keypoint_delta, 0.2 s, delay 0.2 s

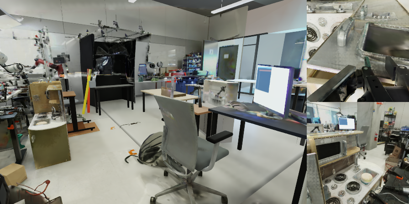R -1871 275 2332, 30 95 -3, -48 18 86, 30. Camera 691, 0 22 98, 100 0 0

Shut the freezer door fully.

R513503515503499497501500506
